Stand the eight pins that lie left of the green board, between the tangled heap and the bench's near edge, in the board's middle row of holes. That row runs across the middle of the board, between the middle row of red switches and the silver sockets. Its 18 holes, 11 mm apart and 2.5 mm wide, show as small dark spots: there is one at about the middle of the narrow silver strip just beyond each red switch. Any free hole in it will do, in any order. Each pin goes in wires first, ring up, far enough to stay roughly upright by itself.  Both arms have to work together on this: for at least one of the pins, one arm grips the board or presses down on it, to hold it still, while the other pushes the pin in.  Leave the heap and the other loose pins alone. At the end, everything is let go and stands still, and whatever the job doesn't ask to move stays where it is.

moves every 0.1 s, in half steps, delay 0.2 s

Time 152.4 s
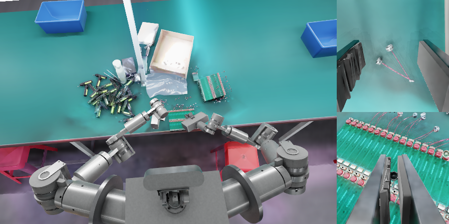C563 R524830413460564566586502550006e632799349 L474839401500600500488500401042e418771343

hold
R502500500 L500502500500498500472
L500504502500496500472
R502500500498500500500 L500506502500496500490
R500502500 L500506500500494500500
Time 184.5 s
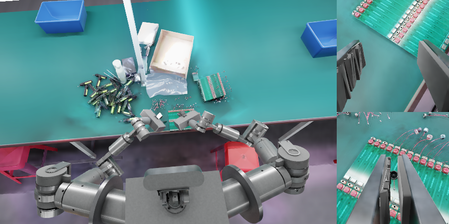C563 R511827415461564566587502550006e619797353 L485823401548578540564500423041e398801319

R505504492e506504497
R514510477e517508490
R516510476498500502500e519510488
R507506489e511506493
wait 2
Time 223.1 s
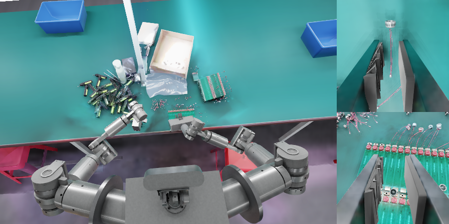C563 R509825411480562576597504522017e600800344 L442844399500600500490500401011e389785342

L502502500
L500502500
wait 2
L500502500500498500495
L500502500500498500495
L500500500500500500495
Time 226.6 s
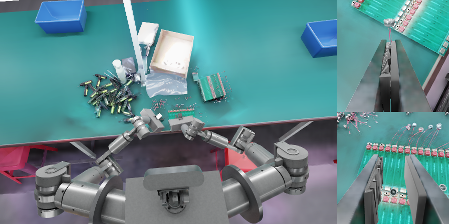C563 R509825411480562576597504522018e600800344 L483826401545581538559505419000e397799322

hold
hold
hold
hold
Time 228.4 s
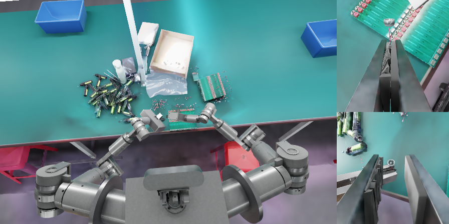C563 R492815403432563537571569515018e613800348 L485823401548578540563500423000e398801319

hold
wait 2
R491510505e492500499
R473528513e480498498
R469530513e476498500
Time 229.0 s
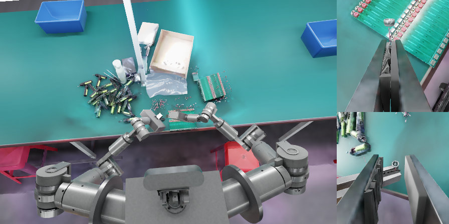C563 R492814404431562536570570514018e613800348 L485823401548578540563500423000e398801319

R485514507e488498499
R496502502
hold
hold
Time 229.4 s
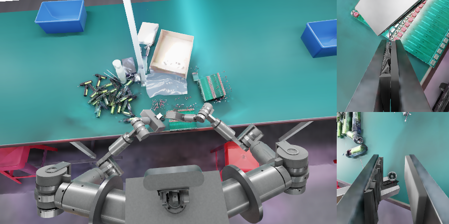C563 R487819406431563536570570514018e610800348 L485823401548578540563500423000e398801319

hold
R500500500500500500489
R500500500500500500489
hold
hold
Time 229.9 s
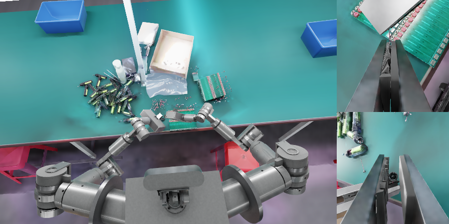C563 R487819406431563536570570514008e610800348 L485823401548578540563500423000e398801319

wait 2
R500500500500500500508 L500500500500500500540
L500500500500500500540
L500500500500500500521
hold
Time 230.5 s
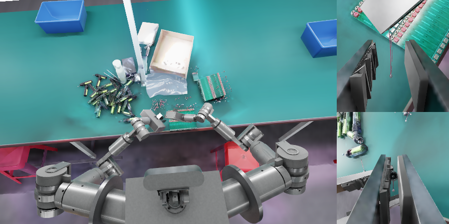C563 R487819406431563536570570514006e610800348 L485823401548578540563500423031e398801319

hold
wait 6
L498502500500502502500e500498502
L494506501501506506500e497496508
L488510501503514512500e493494513
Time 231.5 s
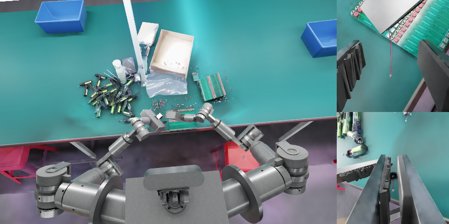C563 R487819406431563536570570514006e610800348 L485823401548578540563500423042e398801319

L478516500504520519500e490492519
L472518503506526523500e484490523
L464522502506532525500e481486528
L457522504505536529500e477484530
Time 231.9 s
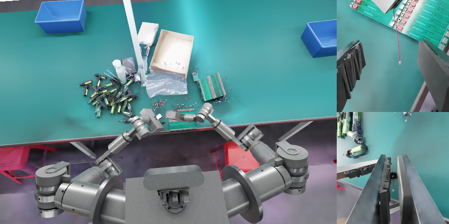C563 R487819406431563536570570514006e610800348 L481826401544582536553509415042e396799323

L449524503505540531500e477482534
L443522504505542531500e473480533
L437520504503544532500e472478535
L433518503501546532500e472476535
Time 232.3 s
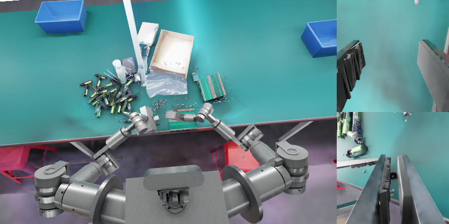C563 R487819406431563536570570514006e610800348 L472831401535589528523521405042e391795329

L429514503499548530500e471476533
L427512503497548528500e469474533
L427508503495546526500e471474531
L428504501494544523500e473474529
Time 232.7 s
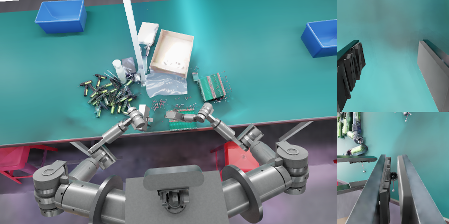C563 R487819406431563536570570514006e610800348 L459835401523595519487522403042e386791336

L430500501492540521500e473474527
L436496502492538517500e476476524
L442494500492534515500e478478520
L450496499493528513500e482480518
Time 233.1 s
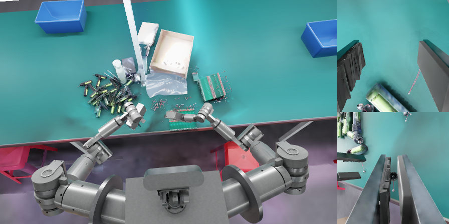C563 R487819406431563536570570514006e610800348 L444836401510599509452512413042e380785342

L460496498493522509500e484484515
L470494499493516505500e489488509
L482496500496510504500e495494506
L494498499e498498502
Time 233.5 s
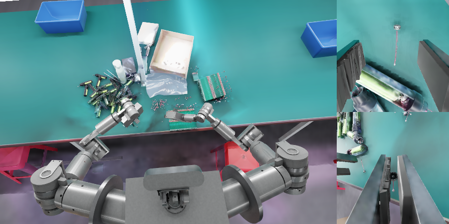C563 R487819406431563536570570514006e610800348 L433835400501600501432502426042e376781346

hold
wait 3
R500506498502500496500e496500500
R502522496505500486500e488496503
R505536492511498473500e475492506
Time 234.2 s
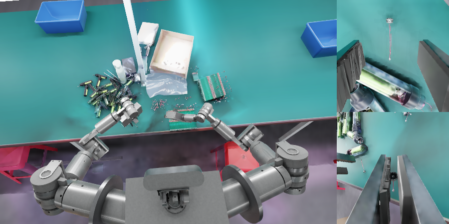C563 R487819406431563536571569514006e609799348 L431835400500600500430500428042e376781347

R510542497518498464500e465488509
R518538504522502458500e459486510
R525528513527506454500e453482509
R530510521531508455500e453480509
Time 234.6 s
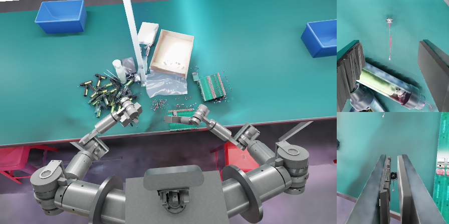C563 R490827405447573543585549520006e604798349 L431835400500600500430500428042e376781347

R534490525532510459500e457480510
R533474527532512465500e461482508
R530466525529512473500e467484505
R520466518524508480500e476488504
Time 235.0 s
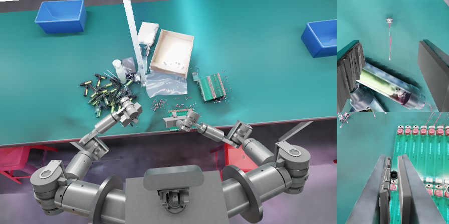C563 R498828411476574563597514521006e594793351 L431835400500600500430500428042e376781347

R511476509513504489500e486492503
R504490502e494496501
hold
hold
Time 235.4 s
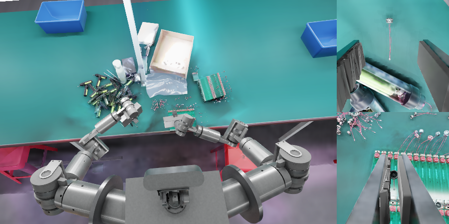C563 R502823414489566574599499516006e589791351 L431835400500600500430500428042e376781347

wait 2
R501514494e503506492
R502538482500500502500e510518483
R504544480e512520481
R503524490e505510490
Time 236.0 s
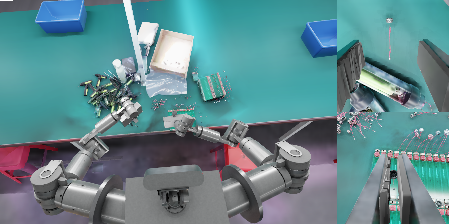C563 R502823414489566574599499516006e589791351 L431835400500600500430500428042e376781347

R500506498
hold
hold
hold
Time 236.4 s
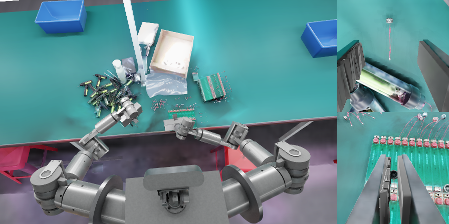C563 R503829411488566574599500516006e591794348 L431835400500600500430500428042e376781347

hold
R500502500
hold
R500502500e498516476
R500504500e499518472
R500506496
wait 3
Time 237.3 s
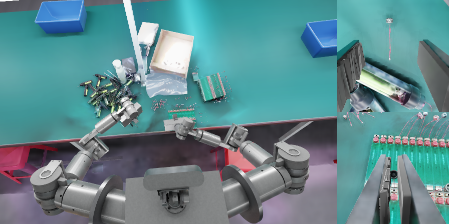C563 R503829411488566574599500516006e590796346 L431835400500600500430500428042e376781347

hold
hold
hold
hold
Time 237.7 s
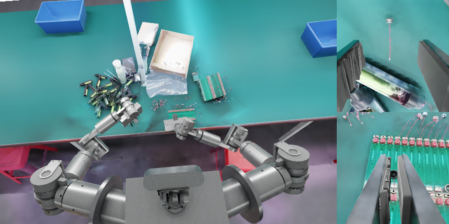C563 R503829411488566574599500516006e590796345 L431835400500600500430500428042e376781347

hold
R498500498 L500500500500500500469
L500500500500500500469
R498500498500500498500 L500508502500500500489
R500502500 L500514502
Re499508486 L500510500
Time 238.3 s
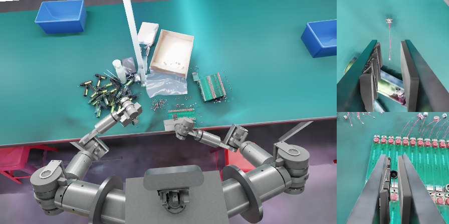C563 R502829411488566574599500516006e590796345 L431835400500600500430500428014e376781347

Re500510484 L500510500
R498504496 L500512500
L500510500
L500510500
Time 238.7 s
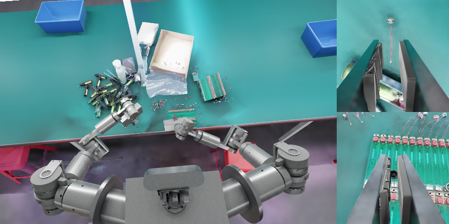C563 R502830411489566574599499516006e589797343 L431837400500600500430500428012e376781346

L500510500
R500502500 L500510500500498500500
L500506500
L500506500
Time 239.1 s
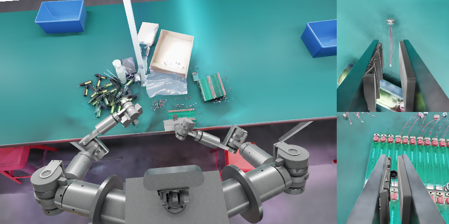C563 R502830411489566574599499516006e589797343 L431839400500600500430500428012e376782346

R500502500 L500508500
L500508500
Re501506490 L500506500
Re501506490 L500506500
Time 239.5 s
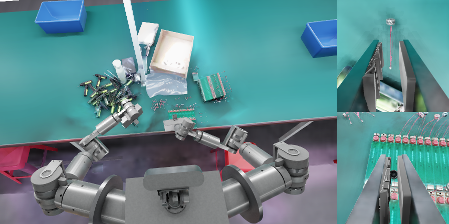C563 R502830411489566574599499516006e589797343 L431841401500600500431500428012e376782345

hold
R500502500 L500502498
R500502502 L500504498
R500502500 L500506500
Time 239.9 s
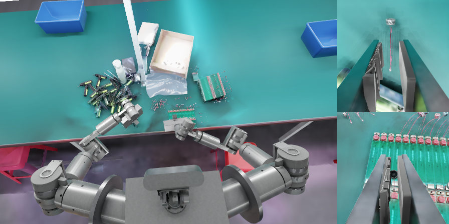C563 R502830411489566574599499516006e589798342 L431842401500600500431500428012e376782345

R500504500 L500504500
L500504500
L500506500
R500504500 L500504500
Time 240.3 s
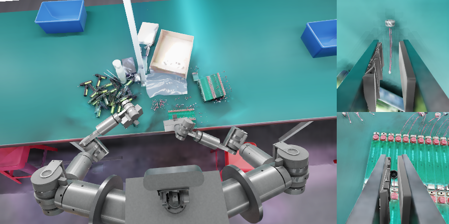C563 R502831411489566574599499516006e589798342 L431843401500600500431500428012e376783345

R500506500
R500506500 L500502500
R500506500 L500504500
hold
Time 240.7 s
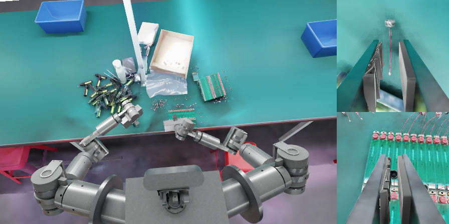C563 R502831411489566574599499516006e589798341 L431843401500600500431500428012e376783345

hold
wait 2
R500504500 L502502500
R500506500 L502506498
L502504498
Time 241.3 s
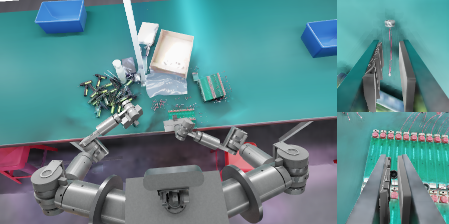C563 R502832411489566574599499516006e589798341 L431844401500600500431500428012e376783344

L500502500
R500500500500498500514 L500502500
R500500500500498500506
hold
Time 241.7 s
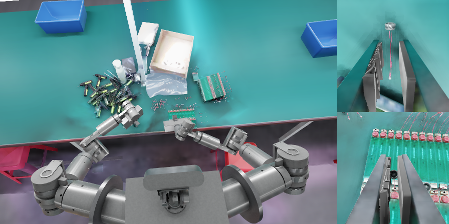C563 R502832411488566574599499516011e589798341 L431845400500600500431500428012e376783344

hold
L500502500500498500495
L500502500500498500495
L500500500500500500495
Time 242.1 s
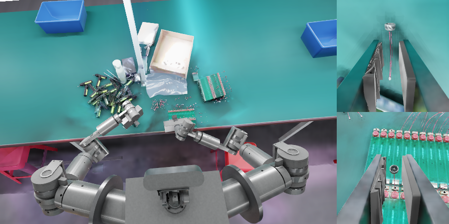C563 R502833411488566574599499517013e589798341 L431845400500600500431500428010e376783344

L500500500500500500495
hold
hold
hold
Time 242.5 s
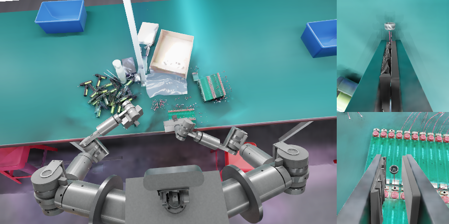C563 R502833411488566574599499517013e589798341 L431845400500600500431500427001e376783344

R500490500 L500488500500500500507
R500480500 L500476500
R500484500 L502482502
R500490500500500500505 L502492502
R500490500500500500505 L500494500
R500488502 L500494500
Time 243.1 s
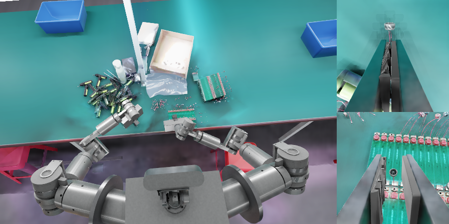C563 R502830411488566574599499517014e589798342 L431842400500600500431500427001e376782345

R500488502 L500496500
R500490500 L500496500
R500492500 L500496500
R500492500 L500496500
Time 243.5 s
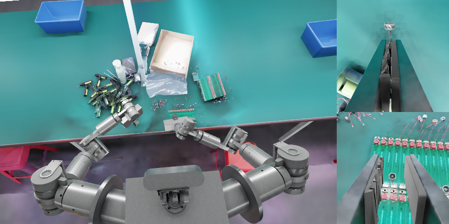C563 R503828411488566574599499517017e589797342 L431841400500600500431500427001e376782345

R500492500 L500496500
R498494500
R498494500 L500496502
R500494500
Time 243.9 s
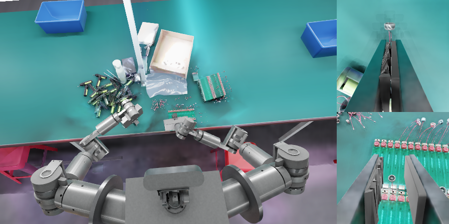C563 R503826411488566574599499517017e589797343 L431840400500600500431500427001e376782345

R500494500
R500494500 L500498500
R500496500 L500496500
R500496502
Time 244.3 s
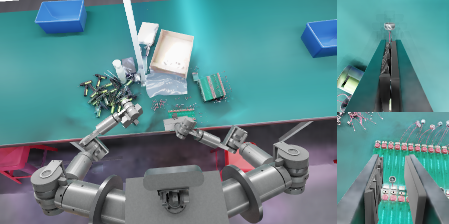C563 R503825411488566574599499517017e589797343 L431840400500600500431500427001e376782345

R500494502 L500498500
R498494500 L500498500
R498494500 L500496500
R500494500
